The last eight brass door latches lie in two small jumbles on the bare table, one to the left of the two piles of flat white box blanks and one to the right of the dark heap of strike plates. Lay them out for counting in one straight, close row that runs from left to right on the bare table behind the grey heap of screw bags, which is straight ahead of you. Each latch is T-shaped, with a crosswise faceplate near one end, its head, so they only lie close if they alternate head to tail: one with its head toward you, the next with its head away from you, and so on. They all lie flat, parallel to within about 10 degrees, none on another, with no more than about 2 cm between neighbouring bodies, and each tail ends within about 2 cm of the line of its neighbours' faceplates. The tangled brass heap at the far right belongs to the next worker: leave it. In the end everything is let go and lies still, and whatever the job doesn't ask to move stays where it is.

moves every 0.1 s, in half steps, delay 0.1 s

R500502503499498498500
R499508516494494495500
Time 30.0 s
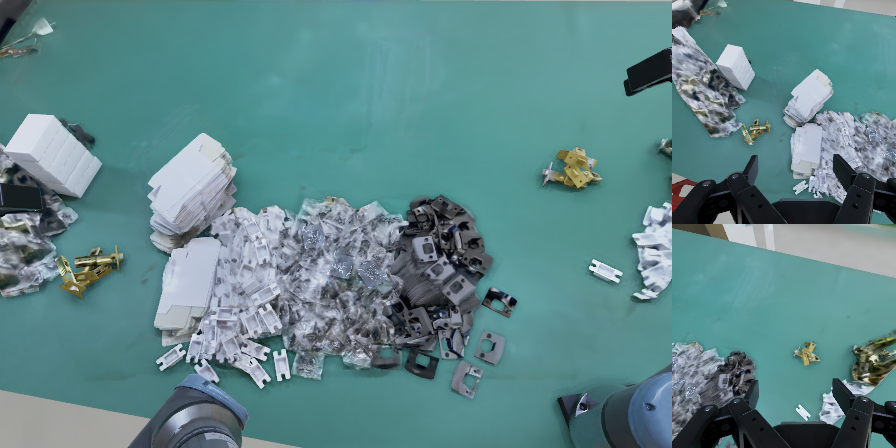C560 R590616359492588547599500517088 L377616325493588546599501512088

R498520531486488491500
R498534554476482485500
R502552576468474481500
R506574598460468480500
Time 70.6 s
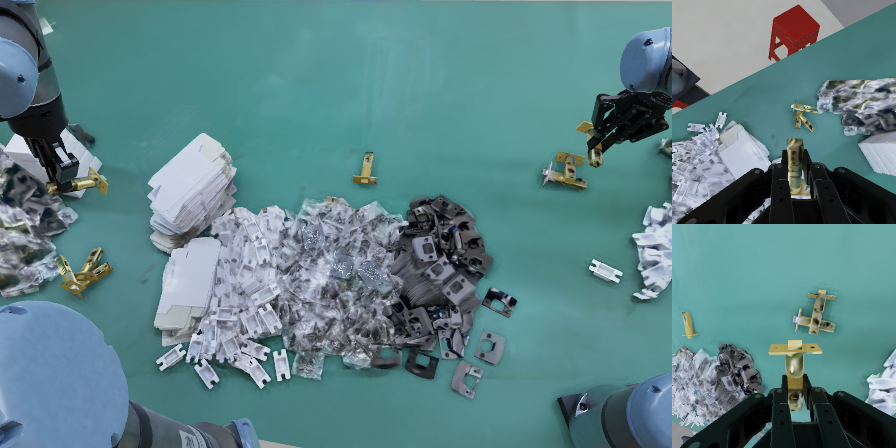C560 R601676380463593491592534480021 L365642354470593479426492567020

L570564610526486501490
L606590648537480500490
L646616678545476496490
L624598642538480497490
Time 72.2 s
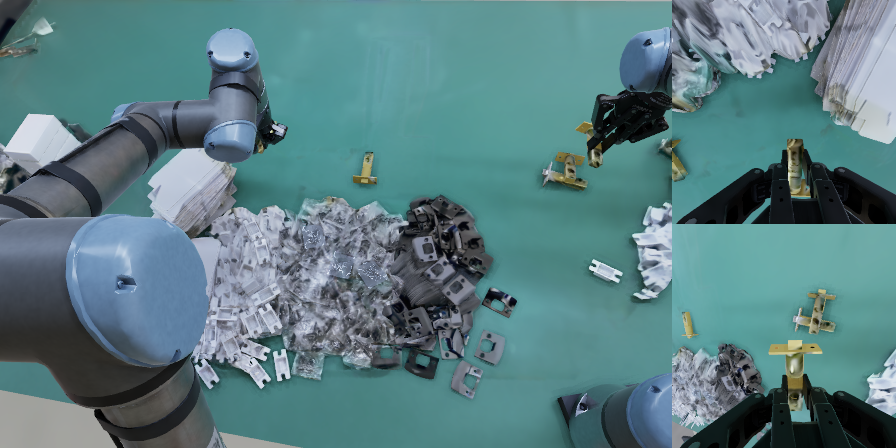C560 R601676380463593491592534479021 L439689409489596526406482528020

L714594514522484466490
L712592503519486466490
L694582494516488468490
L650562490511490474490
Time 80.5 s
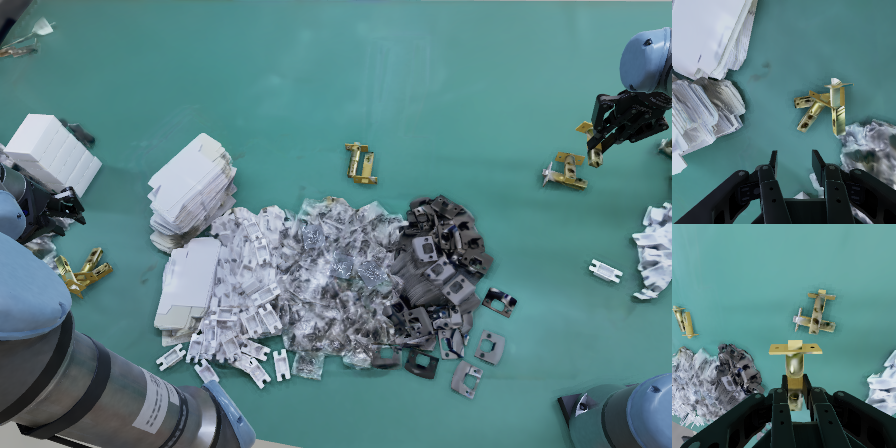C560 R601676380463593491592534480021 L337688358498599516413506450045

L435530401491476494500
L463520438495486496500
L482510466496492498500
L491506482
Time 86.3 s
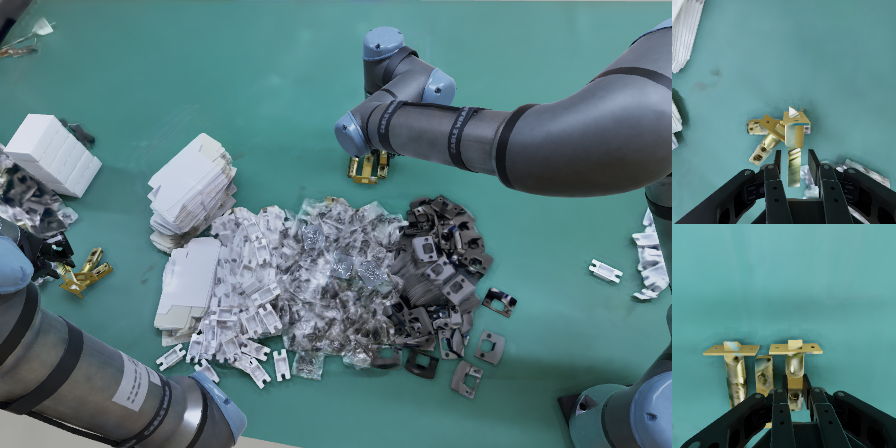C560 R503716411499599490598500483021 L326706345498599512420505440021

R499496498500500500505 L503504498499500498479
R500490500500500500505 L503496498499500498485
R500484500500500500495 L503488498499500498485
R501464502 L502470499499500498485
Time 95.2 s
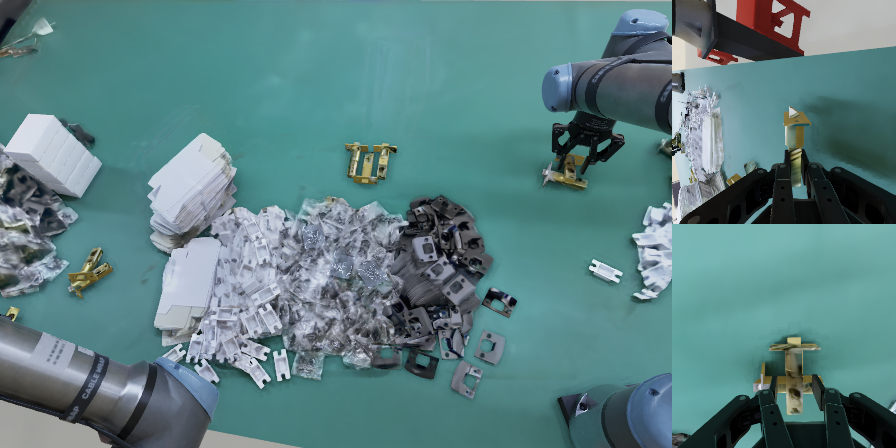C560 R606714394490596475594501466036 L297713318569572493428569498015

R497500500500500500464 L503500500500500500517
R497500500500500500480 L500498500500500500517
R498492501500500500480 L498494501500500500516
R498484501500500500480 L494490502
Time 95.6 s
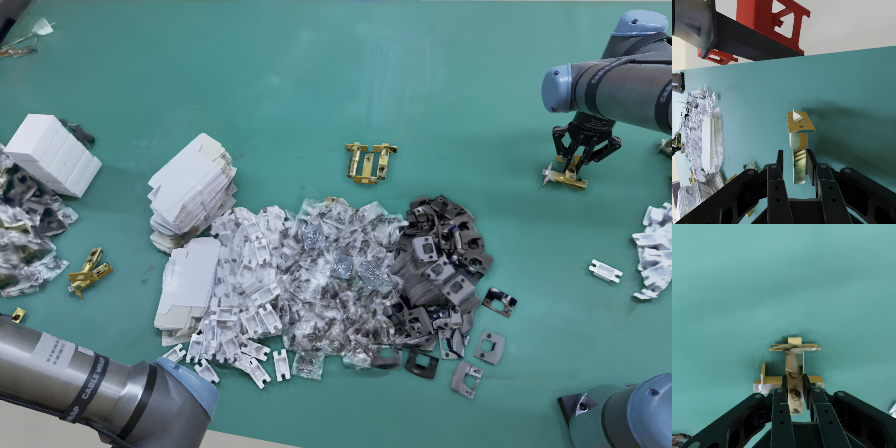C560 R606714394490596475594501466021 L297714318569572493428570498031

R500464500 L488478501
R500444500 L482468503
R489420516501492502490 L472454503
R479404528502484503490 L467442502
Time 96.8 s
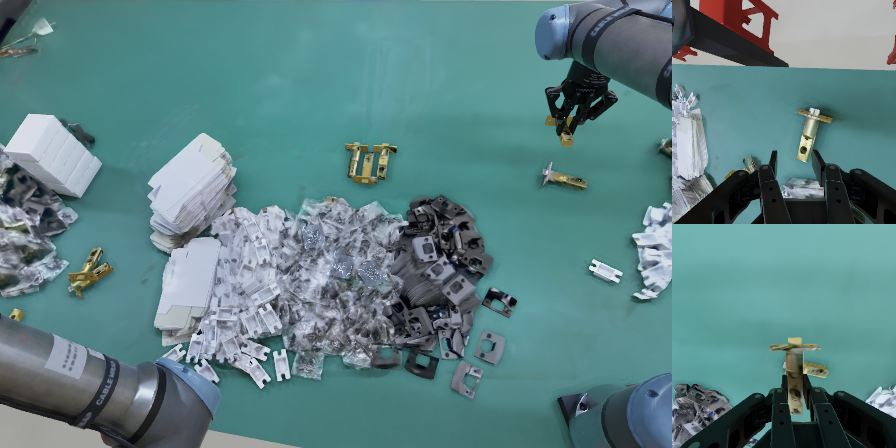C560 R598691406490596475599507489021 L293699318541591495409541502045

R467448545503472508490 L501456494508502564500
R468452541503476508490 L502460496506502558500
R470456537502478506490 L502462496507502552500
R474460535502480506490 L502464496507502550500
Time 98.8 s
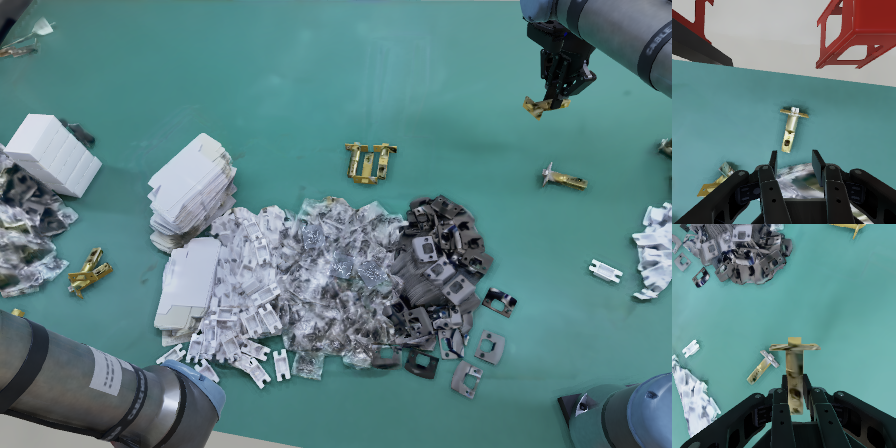C560 R591682414490596475468520592021 L293691317500600500400500505045

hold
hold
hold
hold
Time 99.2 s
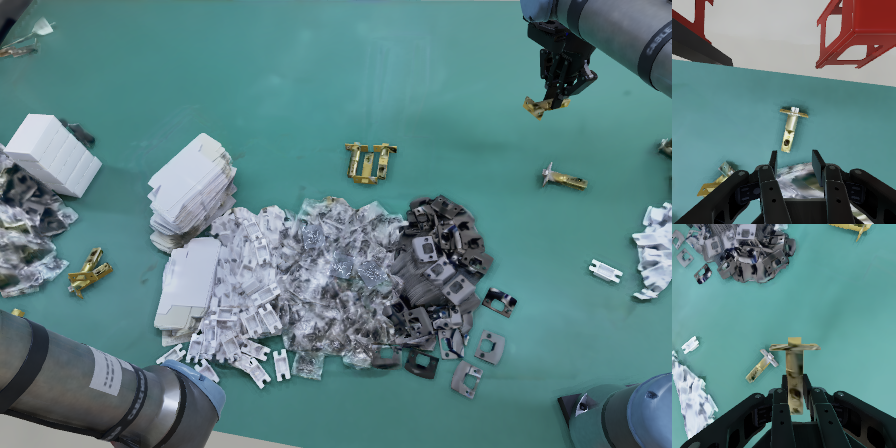C560 R591682414490596475465520592021 L293691317500600500400500505045

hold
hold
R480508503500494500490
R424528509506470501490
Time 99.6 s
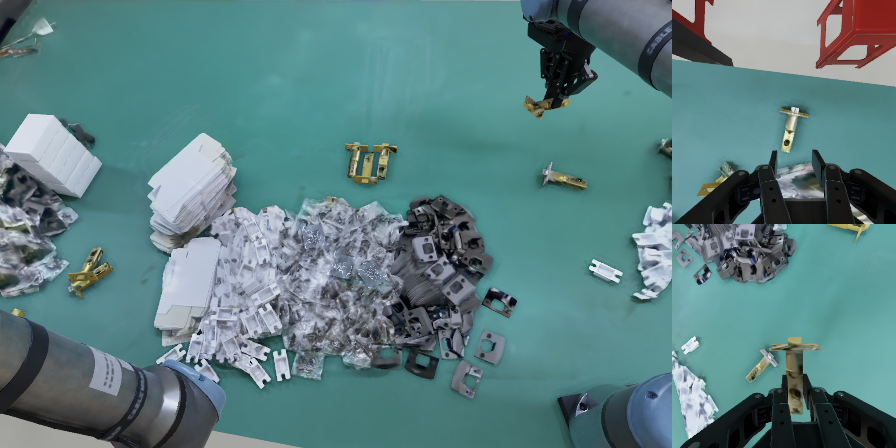C560 R591681414490596476466520592021 L293691317500600500400500505045

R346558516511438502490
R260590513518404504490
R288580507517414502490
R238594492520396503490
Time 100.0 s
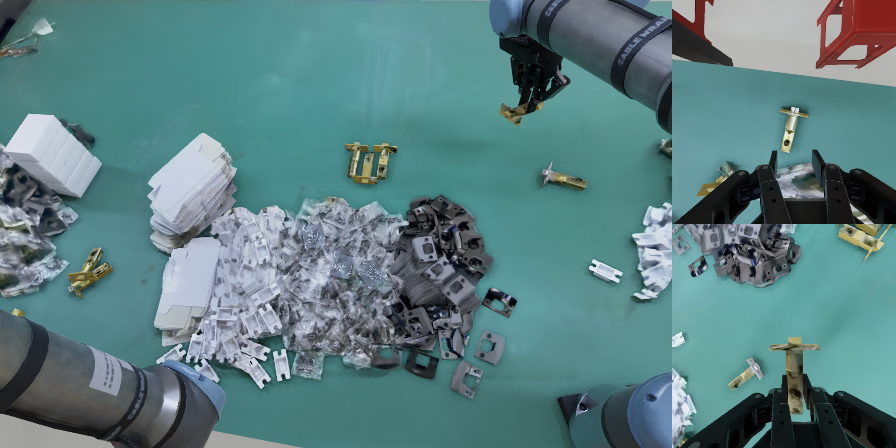C560 R576687416495597478447516583021 L293691317500600500400500505045

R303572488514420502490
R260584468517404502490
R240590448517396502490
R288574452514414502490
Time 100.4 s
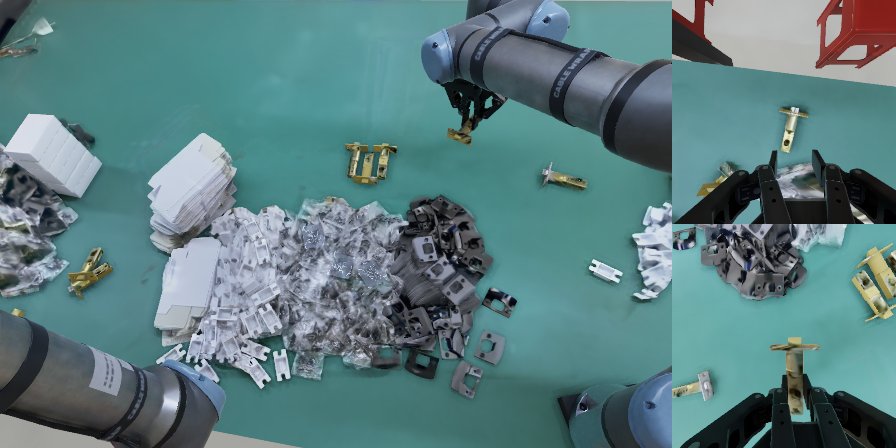C560 R548696415501599484419510558021 L293691317500600500400500505045

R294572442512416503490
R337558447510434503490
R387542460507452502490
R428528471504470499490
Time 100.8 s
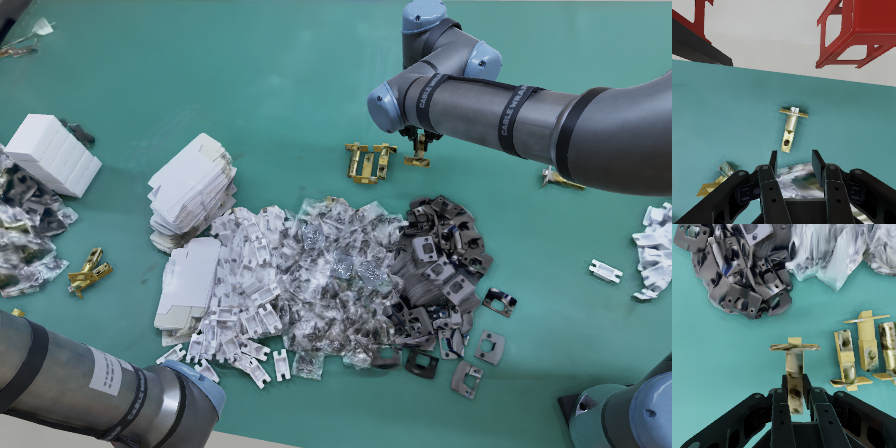C560 R521705409504600492403506525021 L293691317500600500400500505045

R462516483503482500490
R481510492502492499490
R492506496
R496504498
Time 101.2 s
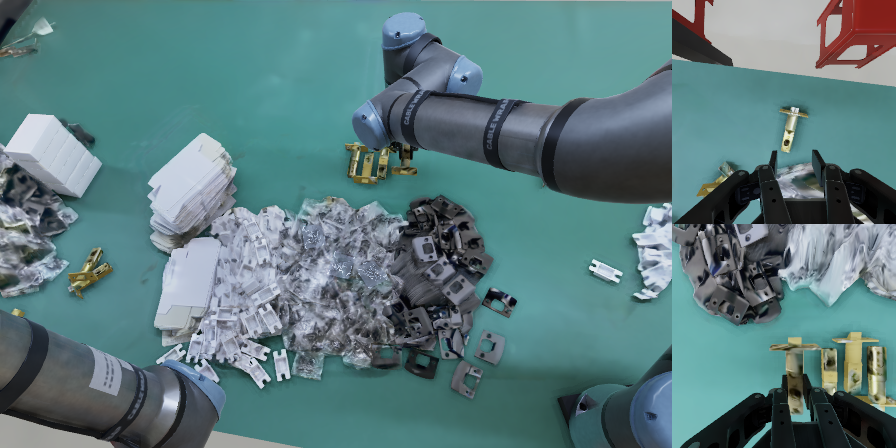C560 R516707407504600493402506518021 L293691317500600500400500505045

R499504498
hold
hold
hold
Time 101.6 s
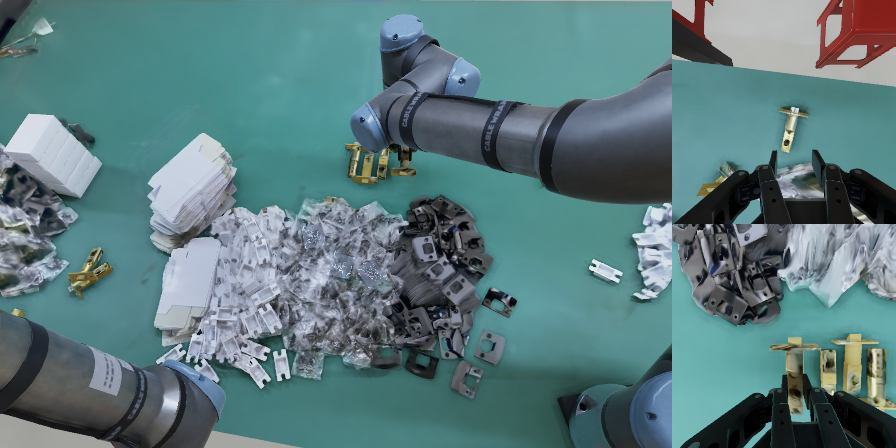C560 R516707407505600493402506518021 L293691317500600500400500505045

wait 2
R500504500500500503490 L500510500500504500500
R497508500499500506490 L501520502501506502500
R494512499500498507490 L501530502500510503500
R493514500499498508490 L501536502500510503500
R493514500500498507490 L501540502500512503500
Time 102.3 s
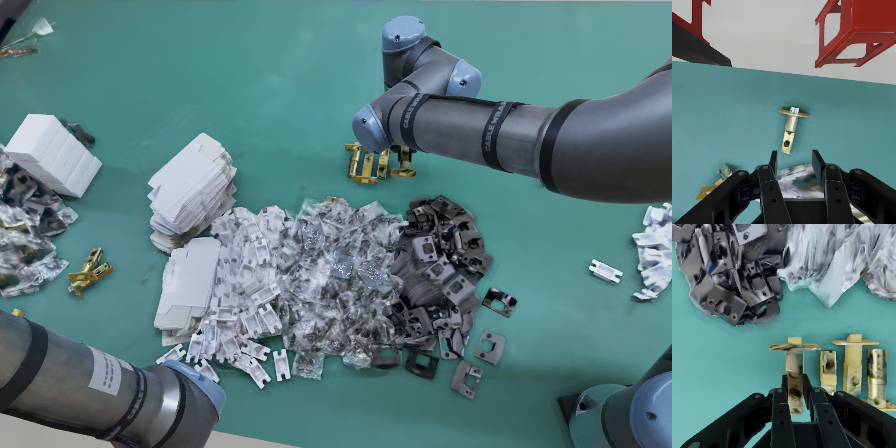C560 R516708407503600493402504517021 L293693317499600500400499507045

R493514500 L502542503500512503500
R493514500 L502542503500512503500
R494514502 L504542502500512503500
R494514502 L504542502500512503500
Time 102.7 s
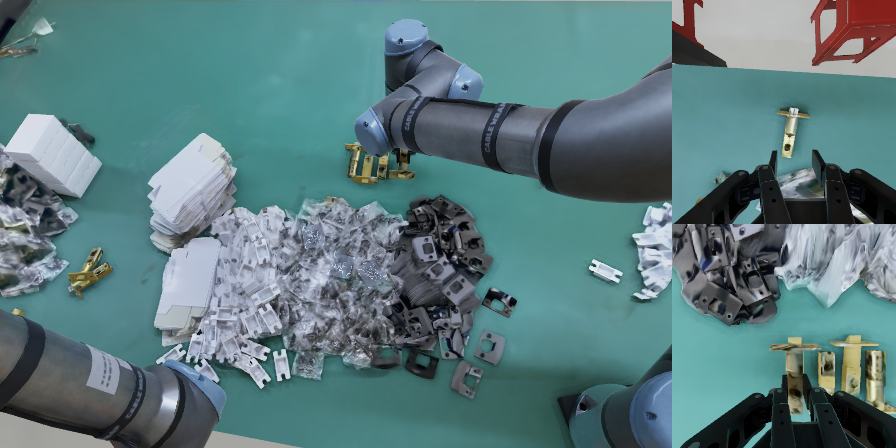C560 R515710407501600493401502517021 L293698317498600500401498512045

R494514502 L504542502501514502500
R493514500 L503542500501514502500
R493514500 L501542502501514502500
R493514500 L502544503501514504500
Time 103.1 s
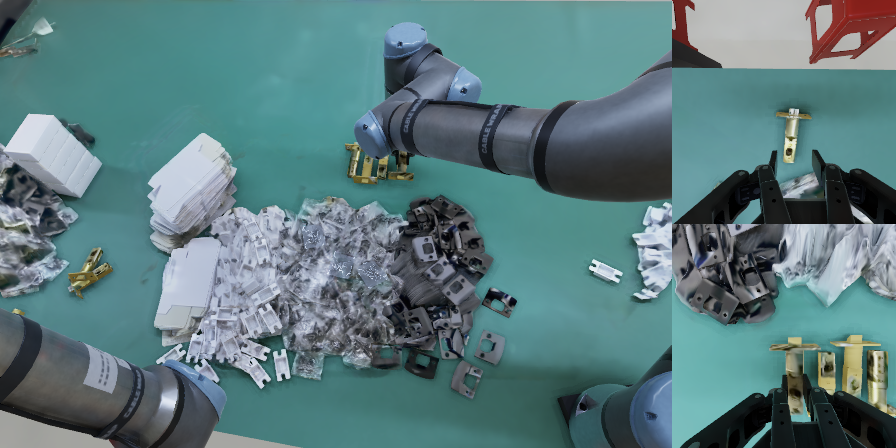C560 R514712407501600493401502517021 L294702317497600500401497517045

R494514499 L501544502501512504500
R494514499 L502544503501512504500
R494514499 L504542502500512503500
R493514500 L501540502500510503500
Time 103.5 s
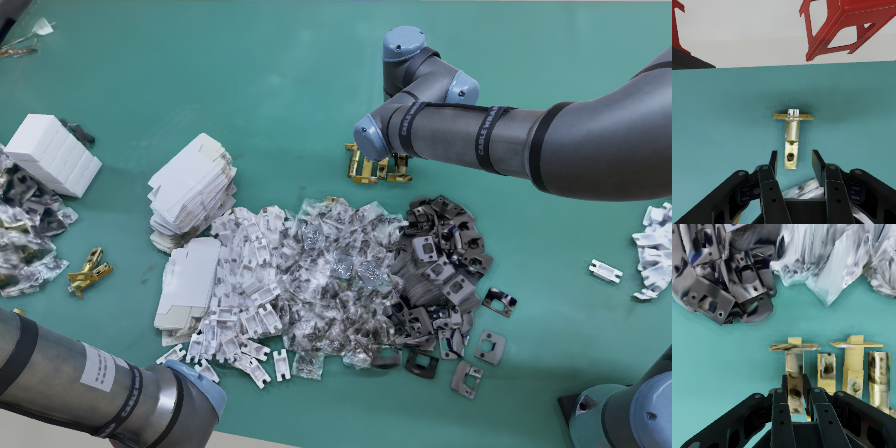C560 R514713407501600493401502517021 L294707317496600501403496522045

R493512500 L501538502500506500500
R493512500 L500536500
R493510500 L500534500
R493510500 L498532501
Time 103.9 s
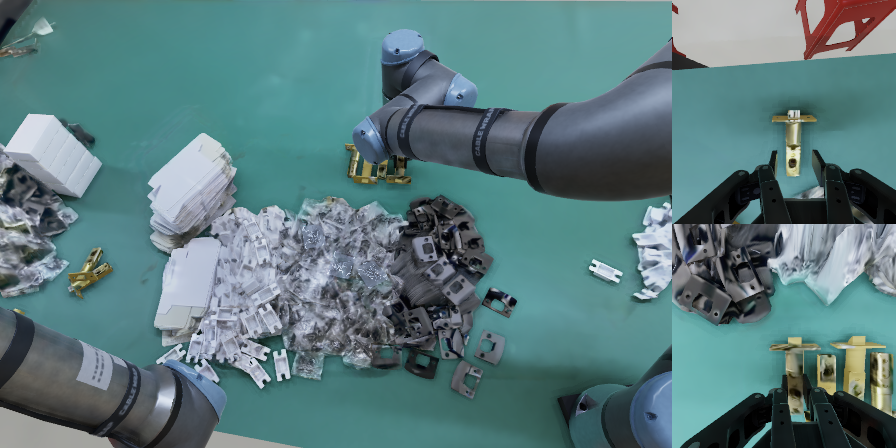C560 R513715407501600493401502517021 L294712317495600501403495525045

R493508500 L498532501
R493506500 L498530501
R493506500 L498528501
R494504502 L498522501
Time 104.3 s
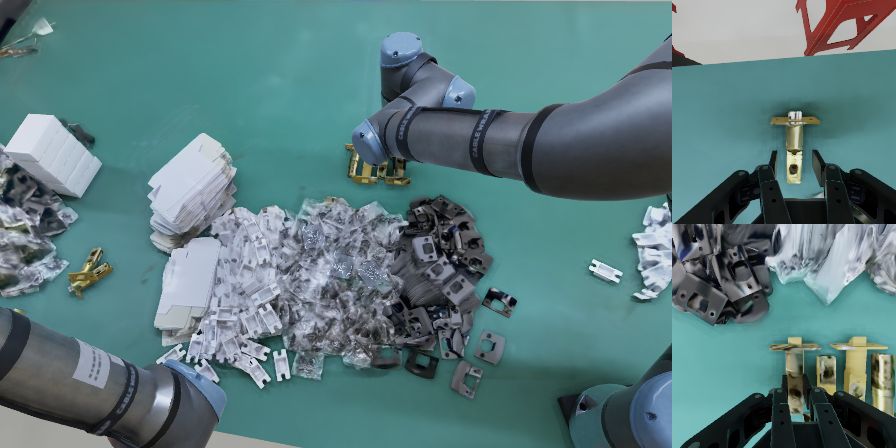C560 R513716407501600493401502517021 L294716318496600501403495525045

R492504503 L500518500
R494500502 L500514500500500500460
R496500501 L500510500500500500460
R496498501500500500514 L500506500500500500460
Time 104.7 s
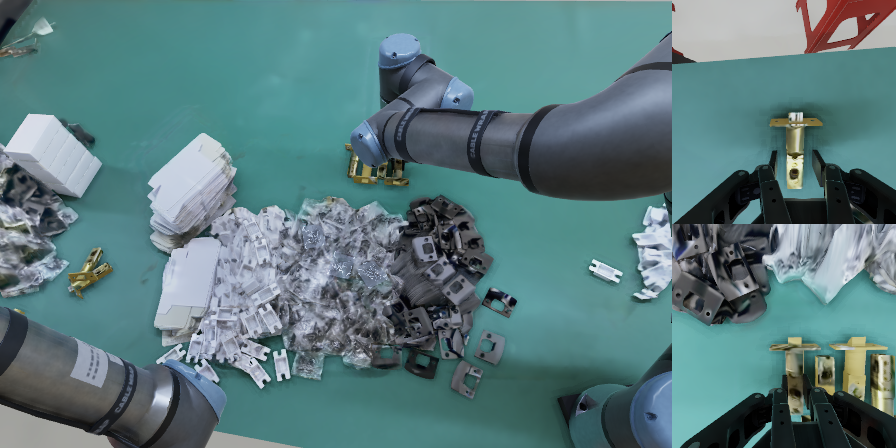C560 R512717407501600493401502517021 L294718318496600501403495525045

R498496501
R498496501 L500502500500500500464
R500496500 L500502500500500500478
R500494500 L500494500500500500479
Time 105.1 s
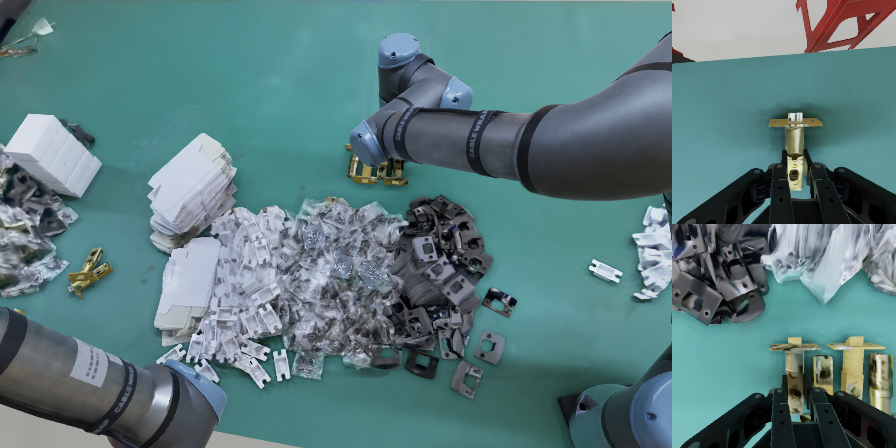C560 R512717407501600493401502517028 L294718318496600501403495525021

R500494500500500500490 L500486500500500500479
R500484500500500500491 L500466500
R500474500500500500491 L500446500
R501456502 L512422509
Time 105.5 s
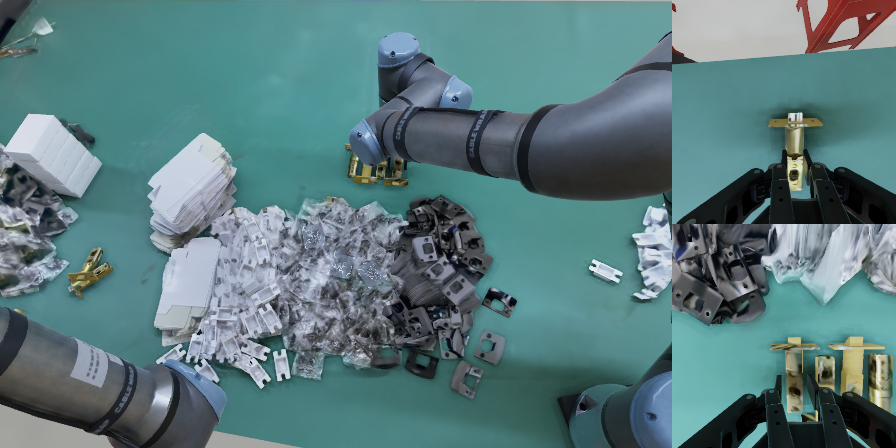C560 R512716407501600493401502517032 L294717317496600501403496525021

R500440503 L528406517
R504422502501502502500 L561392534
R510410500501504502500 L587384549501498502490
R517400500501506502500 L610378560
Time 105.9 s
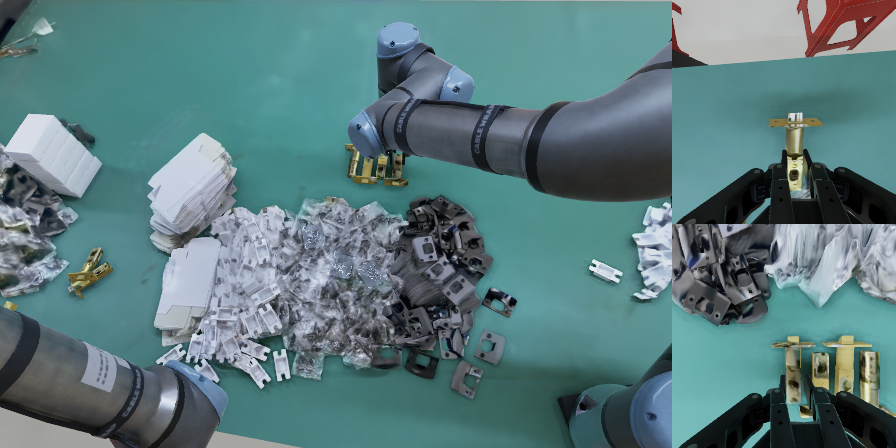C560 R512709407501600493401502517025 L299706320496600501403496525021

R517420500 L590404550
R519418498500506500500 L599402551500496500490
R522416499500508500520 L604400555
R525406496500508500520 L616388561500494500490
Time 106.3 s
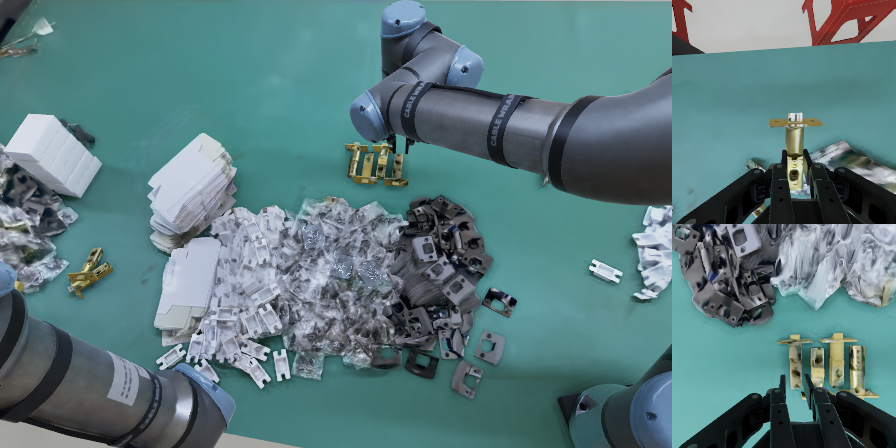C560 R514699407501600493402502519025 L311694326496600501403496524021

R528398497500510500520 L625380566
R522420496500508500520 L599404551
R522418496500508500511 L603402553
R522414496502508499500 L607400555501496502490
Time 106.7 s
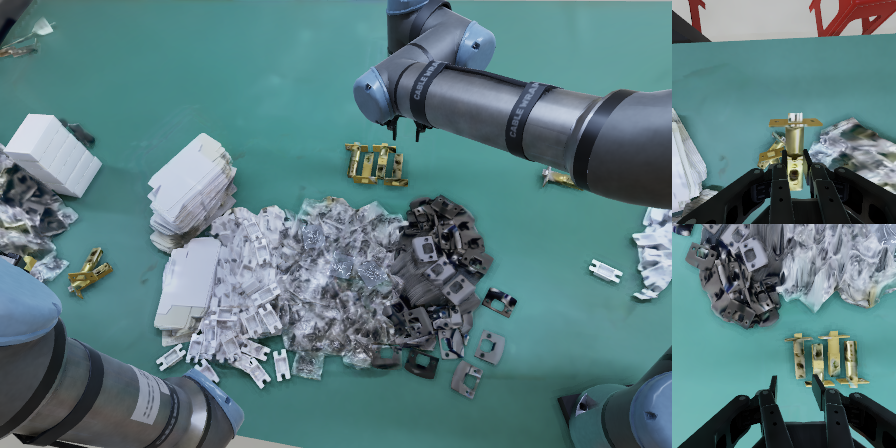C560 R516689406501600493403502523046 L325681334496600501403496522021

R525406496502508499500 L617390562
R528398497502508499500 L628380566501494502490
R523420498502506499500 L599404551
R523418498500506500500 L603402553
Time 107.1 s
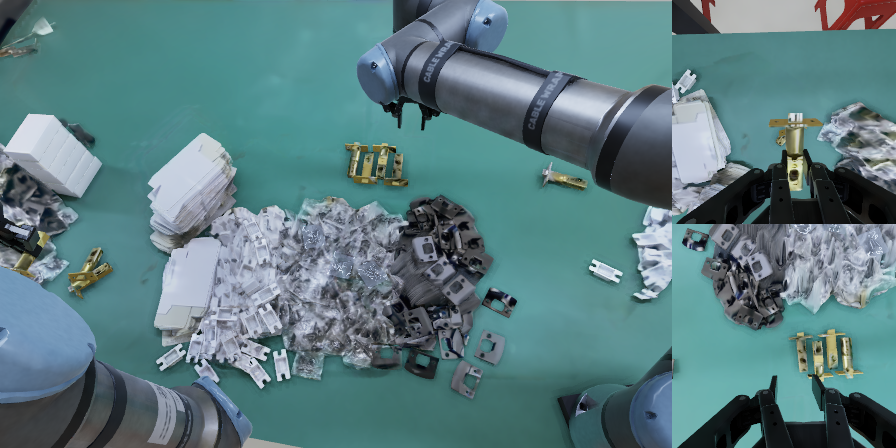C560 R519679406501600493403503525046 L336670340496600501402496520021

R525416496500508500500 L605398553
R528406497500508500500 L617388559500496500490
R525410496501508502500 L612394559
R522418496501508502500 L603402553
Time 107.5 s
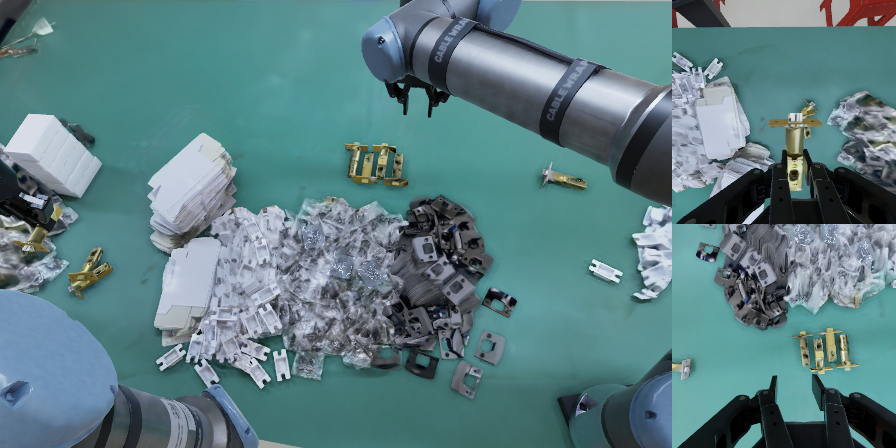C560 R522668406501600492404503529046 L351657348496600501402496519021

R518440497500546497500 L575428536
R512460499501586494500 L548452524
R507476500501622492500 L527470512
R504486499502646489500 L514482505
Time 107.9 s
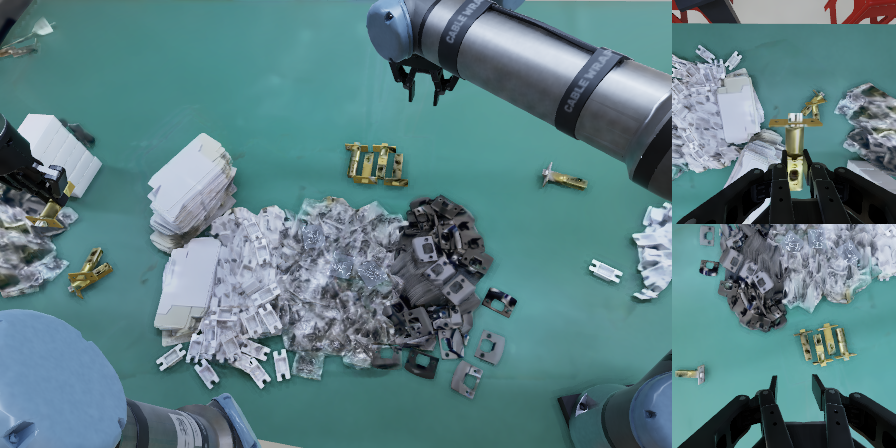C560 R523662405501600492410504544046 L359650352496600501402496518021

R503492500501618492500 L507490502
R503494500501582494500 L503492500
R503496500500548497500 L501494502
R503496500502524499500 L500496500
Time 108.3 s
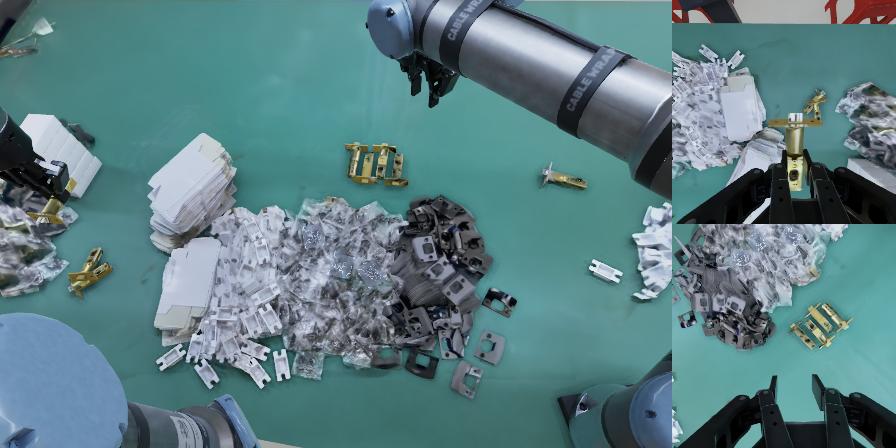C560 R524661405501600492442507581046 L360649352496600501402496518021

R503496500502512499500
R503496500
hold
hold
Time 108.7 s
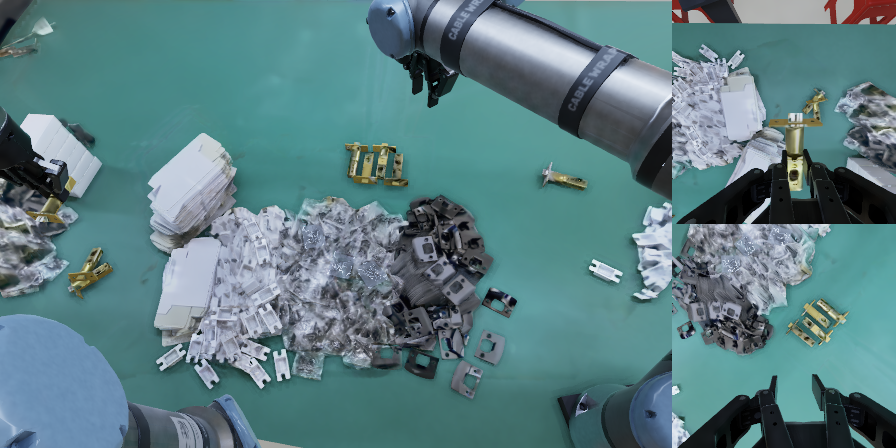C560 R524661405501600493450507586046 L360648352496600501402495518021

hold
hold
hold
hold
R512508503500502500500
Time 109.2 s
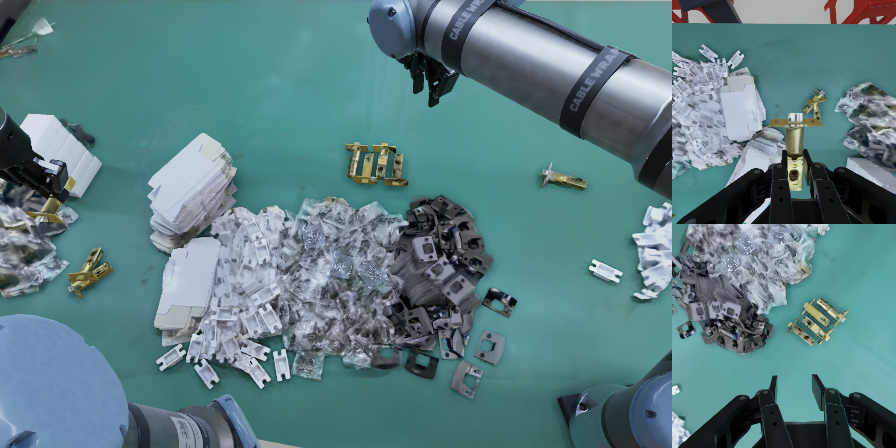C560 R524661405501600493449506586046 L360648352496600501402495518021

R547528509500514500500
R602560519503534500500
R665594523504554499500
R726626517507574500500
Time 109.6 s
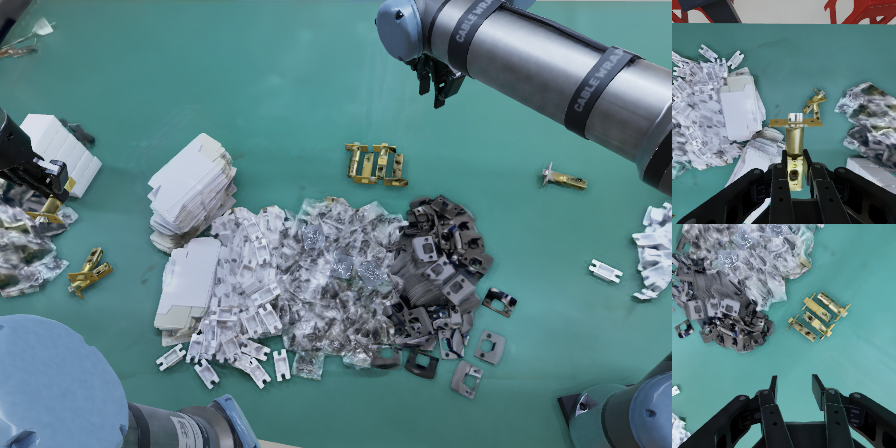C560 R529664406500600493454506589046 L360648352496600501402495518021

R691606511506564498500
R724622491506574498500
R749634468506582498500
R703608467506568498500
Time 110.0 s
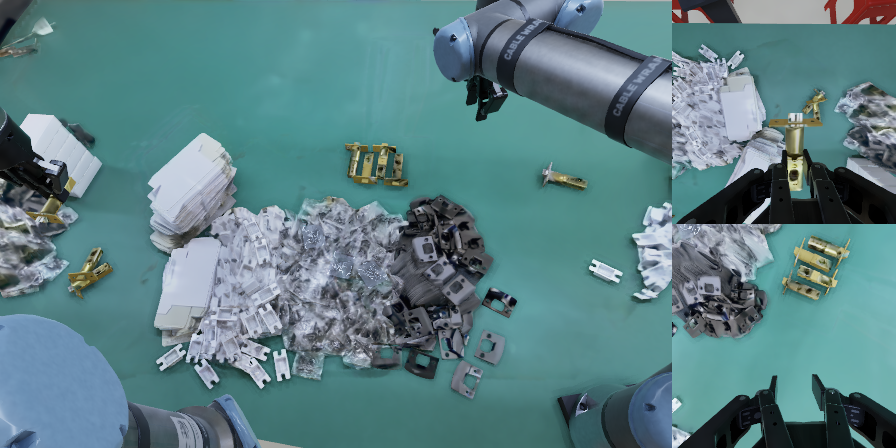C560 R558680408499600496484503599046 L360648352496600501402495518021

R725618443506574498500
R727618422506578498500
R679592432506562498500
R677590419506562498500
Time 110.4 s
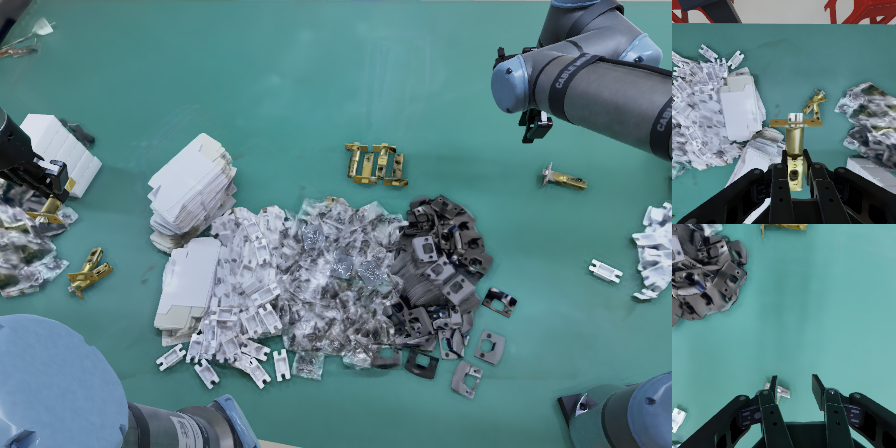C560 R581692402500600499512501599046 L360648352496600501402495518021

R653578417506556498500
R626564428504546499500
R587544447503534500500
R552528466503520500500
